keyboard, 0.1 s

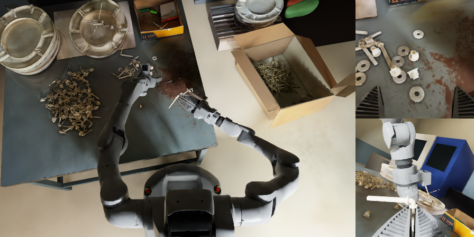R 2 1219 571, -83 2 56, 50 -44 75, 5. L -171 1352 758, 5 81 59, 100 -1 -8, 119. Camera 1389, 0 94 34, 100 0 0

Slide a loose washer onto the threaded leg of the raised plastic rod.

R> a1 f3 w1 k4 j2 x5
